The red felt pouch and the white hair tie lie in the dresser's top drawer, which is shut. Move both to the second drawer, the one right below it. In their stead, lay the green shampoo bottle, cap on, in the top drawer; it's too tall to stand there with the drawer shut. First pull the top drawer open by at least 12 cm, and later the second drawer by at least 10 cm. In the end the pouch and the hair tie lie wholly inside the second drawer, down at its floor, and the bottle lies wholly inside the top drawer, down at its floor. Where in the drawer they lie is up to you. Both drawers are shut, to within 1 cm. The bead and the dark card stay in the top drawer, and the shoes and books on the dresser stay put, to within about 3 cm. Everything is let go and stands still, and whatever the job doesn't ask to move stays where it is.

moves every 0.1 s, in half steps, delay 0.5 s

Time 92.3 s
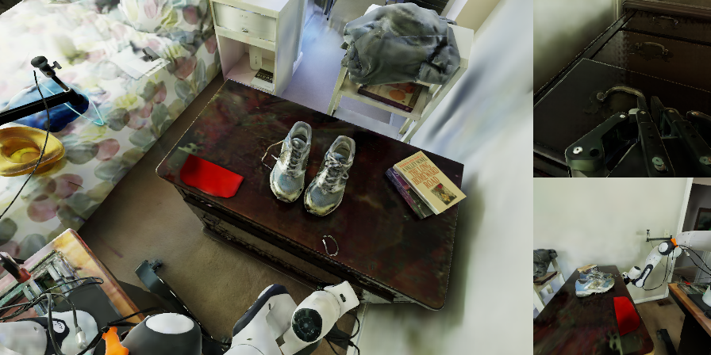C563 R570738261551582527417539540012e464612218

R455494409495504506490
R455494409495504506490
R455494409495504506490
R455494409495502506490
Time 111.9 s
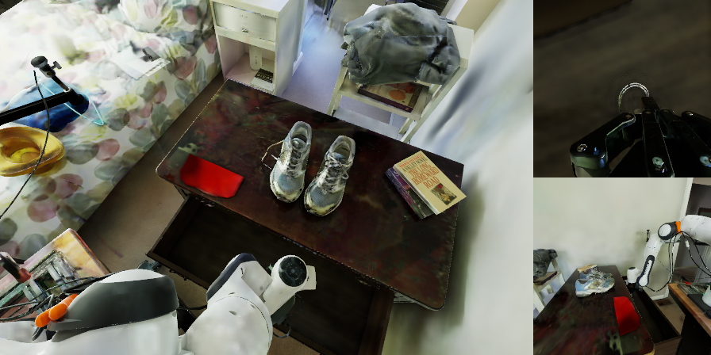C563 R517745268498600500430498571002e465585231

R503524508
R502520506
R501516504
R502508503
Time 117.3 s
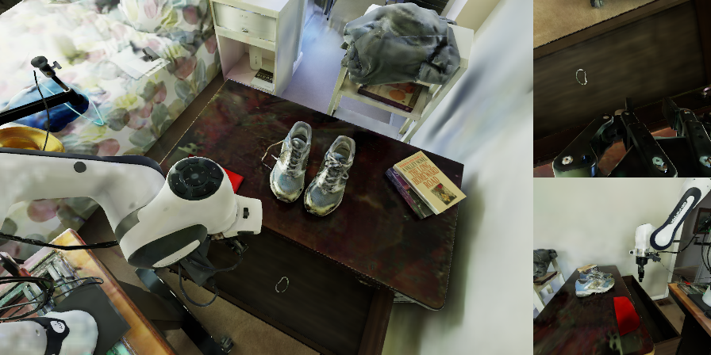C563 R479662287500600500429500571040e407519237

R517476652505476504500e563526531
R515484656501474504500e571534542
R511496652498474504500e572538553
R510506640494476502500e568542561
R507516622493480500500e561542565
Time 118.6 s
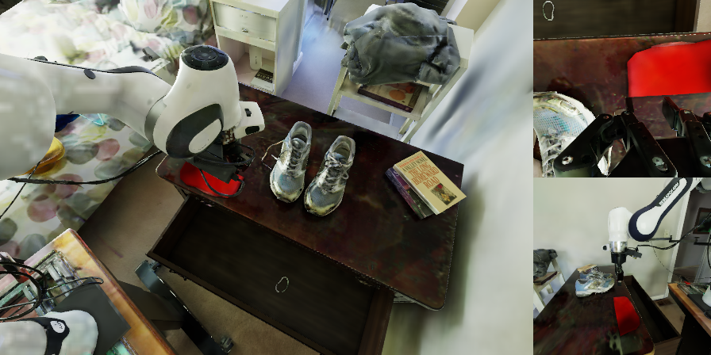C563 R479651336500600502412499547040e417525250

R506522498
R503516500
R504508502
hold
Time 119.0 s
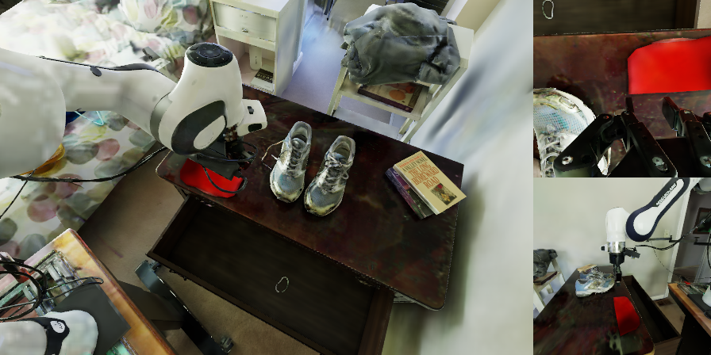C563 R480652336499600502412499547040e419526252

hold
R500496500
hold
hold
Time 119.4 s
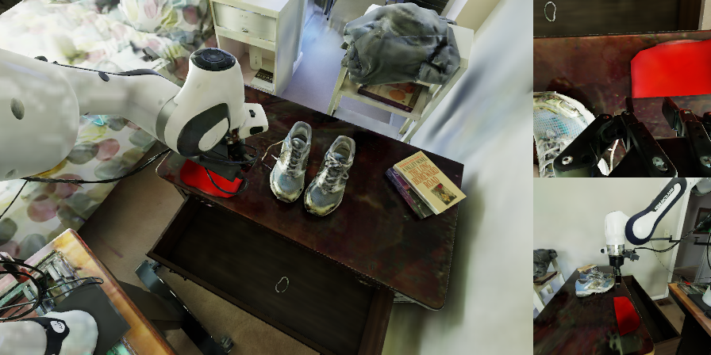C563 R481655335499600499412500547040e420527253

hold
hold
hold
hold
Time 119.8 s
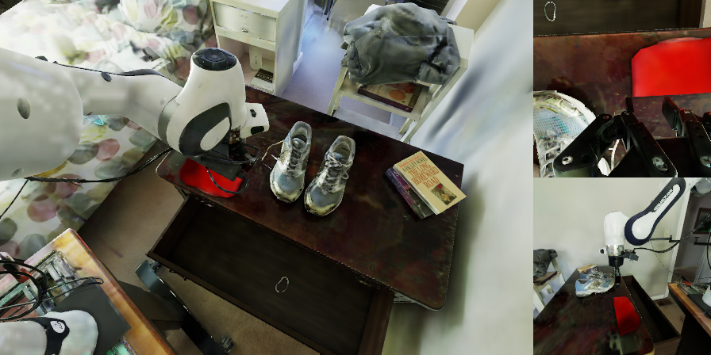C563 R481655336500600500412500548040e421528253

hold
R496528491500496497500
R494556485500490497500
R491582482502488499500
R491600482503486500500
R492608483503484500500
R496588491503486500500
R498568497503488500500
R501550504504492499500
R502538506504494499500
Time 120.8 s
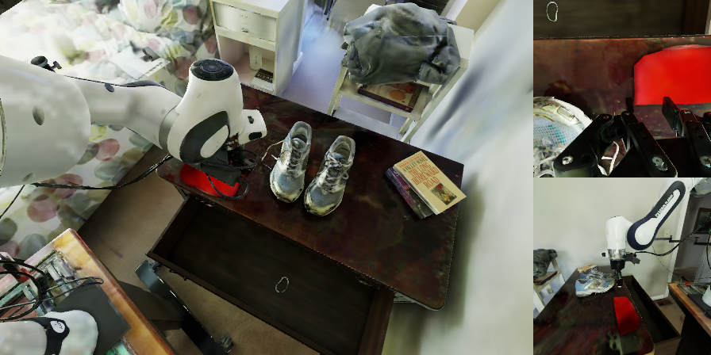C563 R480662333501600498410501544040e423529254

R503534508504496499500
R502526506504496499500
R503520508
R503514508504496499460
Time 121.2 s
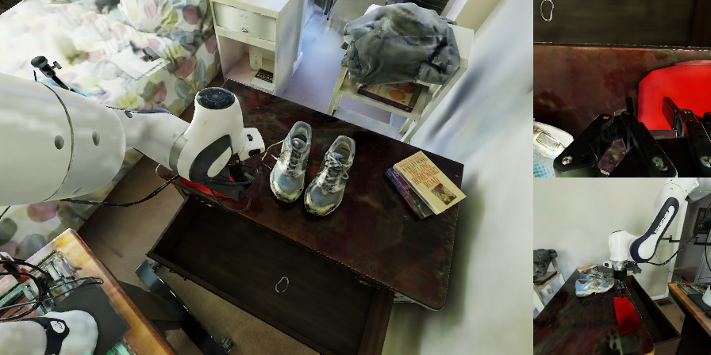C563 R479674331500600498408501540040e427533256

R503514508504498499460
R504514505504498499463
R504516502503498500472
R501518502503498500481
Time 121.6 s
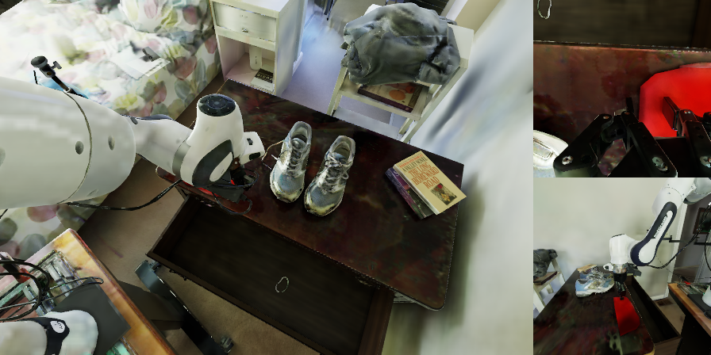C563 R479676331500600498408501540040e429534257

R497518502501496502490
R495516504501496502491
R494516502501498502491
R496514501
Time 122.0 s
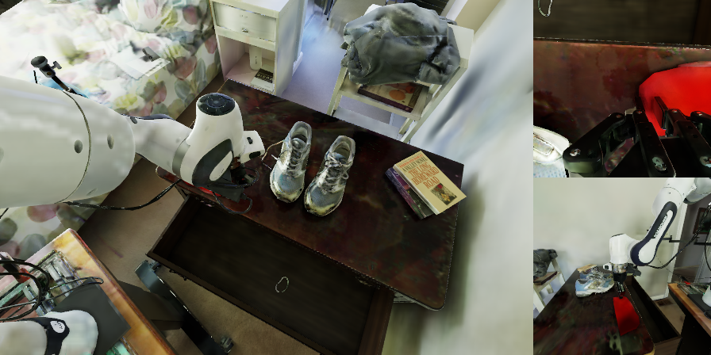C563 R480676331501600499408501540010e429534257

R496514501
R496514501
R496514501
R492486503
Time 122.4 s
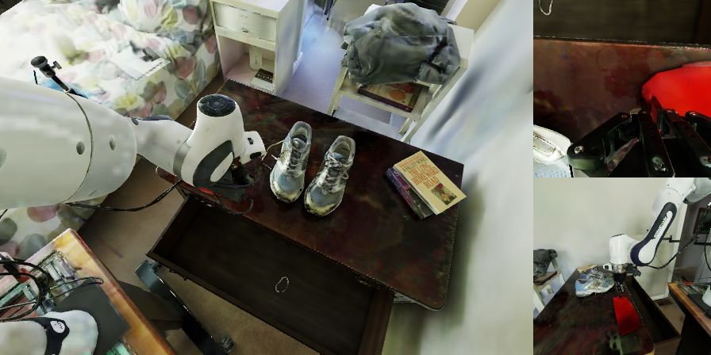C563 R480676331501600499408501539009e429534257

R488456504
R461418514
R435382523
R414356525
R400344520
R424382502
R422388496
R416390495
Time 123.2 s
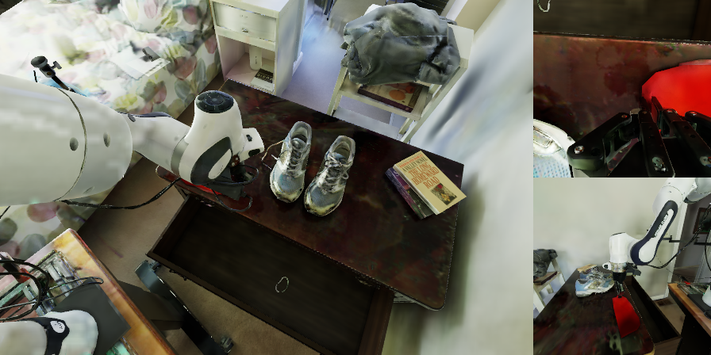C563 R477671335501600500408501539009e425532256

R401382481497506502491
R389372468498508501491
R397388442497510500491
R409406421496510498491
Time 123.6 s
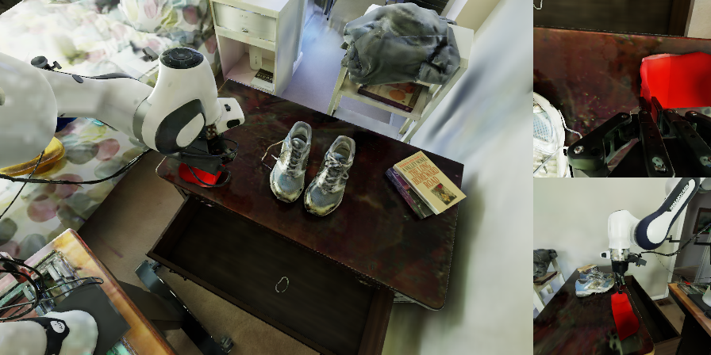C563 R466654341501600501407501537009e414525253

R419424408496510498491
R440448423499508498491
R443454423499506498491
R440454420500506500491
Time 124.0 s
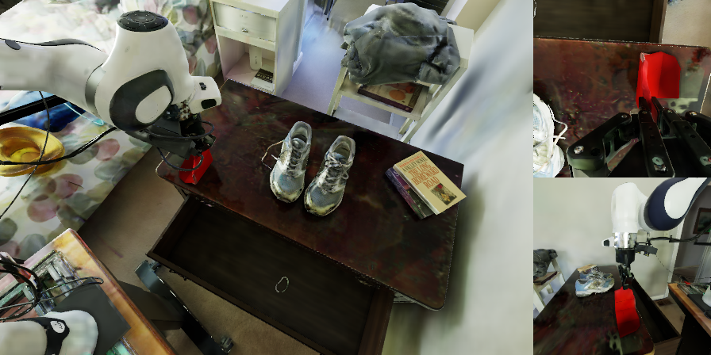C563 R453639341499600501408499539009e400519247

R438452417498508501491
R446456428500506500491
R450456433500506500491
R453462440
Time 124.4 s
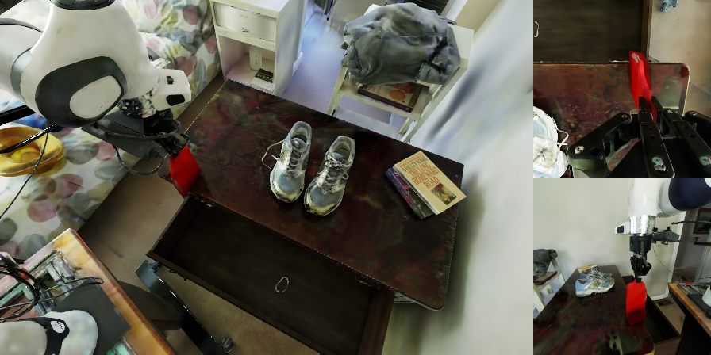C563 R444631332501600500410501544009e385516239

R455466446500504500491
R460470453
R463472460501504502491
R466476465
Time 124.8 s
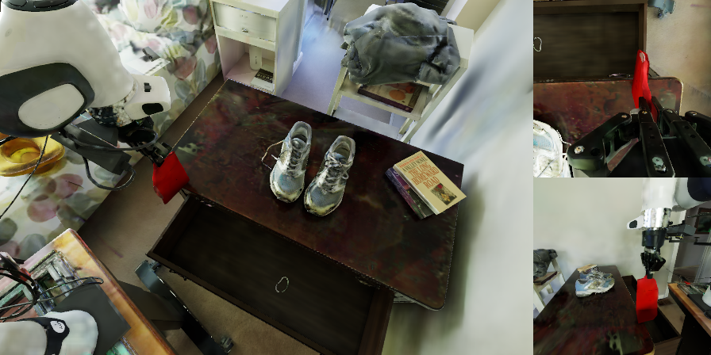C563 R438627323501600499412501547009e374516233

R470478470
R471478472
R472480473
R471478474502502503491
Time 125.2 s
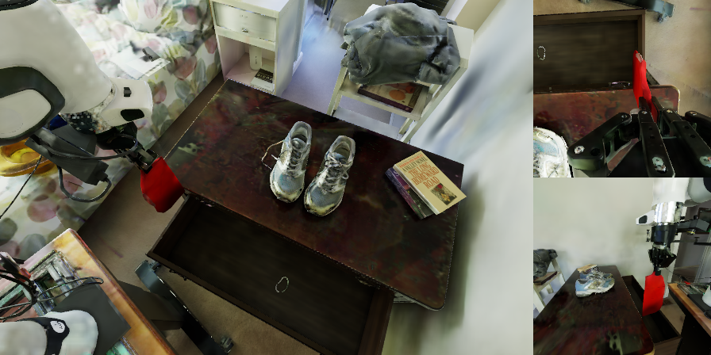C563 R434624318501600499412502548009e366517227

R474482479
R477484482
R480486487
R482486489
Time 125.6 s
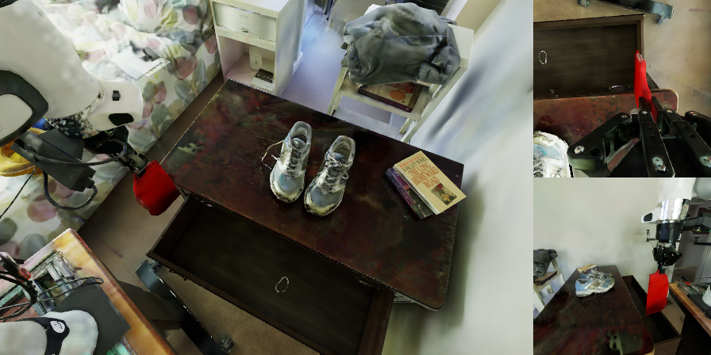C563 R432623315502600499413502549009e362518224

R483488490
R483488490
R487488492
R492492493
